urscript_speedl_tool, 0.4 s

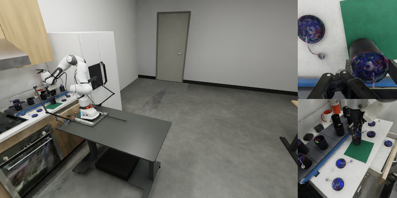R -1249 812 1642, -5 100 2, -37 0 -93, 60. Camera 1081, 0 45 89, 100 0 0

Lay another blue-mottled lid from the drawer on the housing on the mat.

speedl(in_tool([0.001, 0.001, 0.003, 0.00, 0.00, -0.02]), a=5)
rq_move(20)
